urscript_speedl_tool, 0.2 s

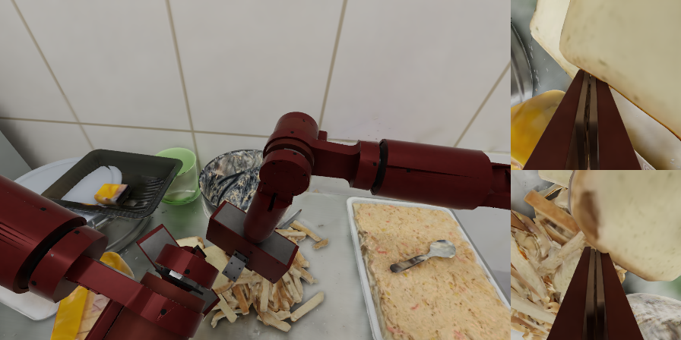R -33 458 237, -24 96 11, -85 -26 45, 0. L -153 459 222, -32 86 39, 64 51 -58, 0. Base. Camera 569, 0 66 75, 100 0 0

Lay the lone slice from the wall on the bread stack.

speedl(in_tool([0.000, 0.000, 0.000, 0.00, 0.00, 0.00]), a=5) # right
rq_move(255) # right
speedl(in_tool([0.000, 0.000, 0.000, 0.00, 0.00, 0.00]), a=5) # left
rq_move(255) # left
set_base([-0.004, 0.049, 0.00])
